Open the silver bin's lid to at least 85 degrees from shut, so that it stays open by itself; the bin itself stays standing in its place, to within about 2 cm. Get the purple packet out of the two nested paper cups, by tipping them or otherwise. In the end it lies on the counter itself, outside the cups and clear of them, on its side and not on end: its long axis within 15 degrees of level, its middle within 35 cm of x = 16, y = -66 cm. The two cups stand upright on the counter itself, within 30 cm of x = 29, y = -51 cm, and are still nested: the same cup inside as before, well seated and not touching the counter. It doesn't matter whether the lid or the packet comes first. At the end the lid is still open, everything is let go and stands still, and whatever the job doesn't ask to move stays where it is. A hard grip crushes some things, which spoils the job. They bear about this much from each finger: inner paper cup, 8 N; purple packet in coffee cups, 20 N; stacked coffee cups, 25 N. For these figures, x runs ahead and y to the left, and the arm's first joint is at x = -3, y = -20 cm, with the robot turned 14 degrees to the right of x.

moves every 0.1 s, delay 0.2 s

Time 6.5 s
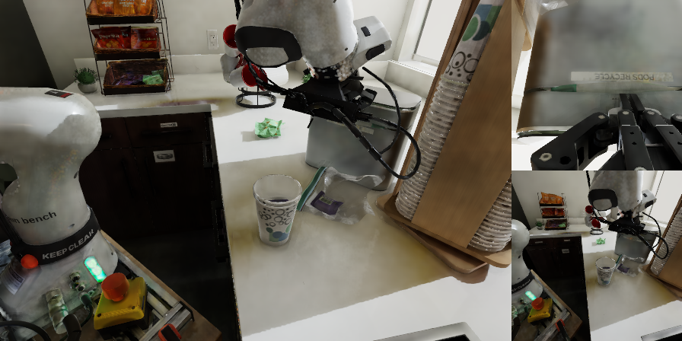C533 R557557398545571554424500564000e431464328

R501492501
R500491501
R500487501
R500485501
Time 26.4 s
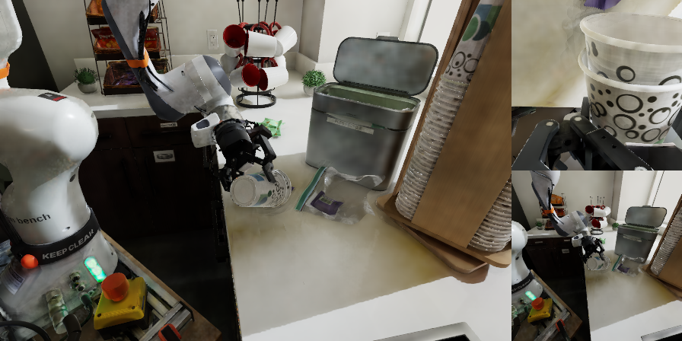C533 R504587358540541418571430500075e425465364

R503501501
hold
hold
hold
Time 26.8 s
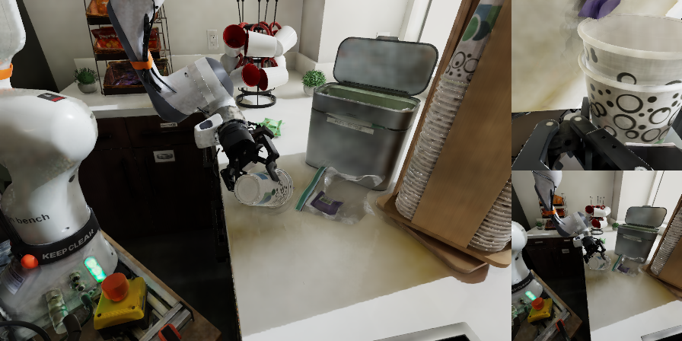C533 R506587359541538417571429502075e425465366

R498500499
R498500499
R494502496504503494500
R490503493508506487500
R486504491511509481500
R483505489512510478500
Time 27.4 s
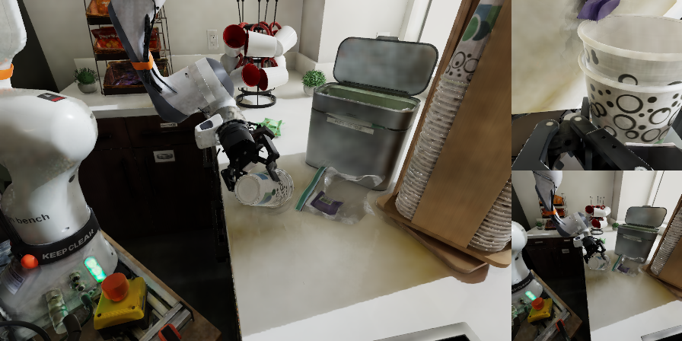C533 R506588359540538417568427499075e425466367

R481504490513510476500
R480503491513510476500
R484495494514510475500
R488488497514510475500
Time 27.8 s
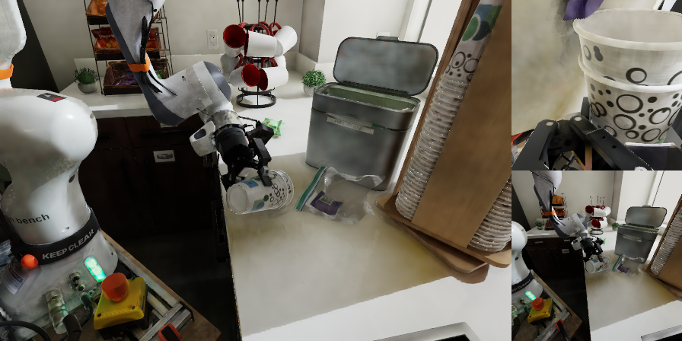C533 R502589356539538416550415485075e425465366

R492486498516513469500
R494487498518515464500
R494489497519517460500
R494491496519518458500
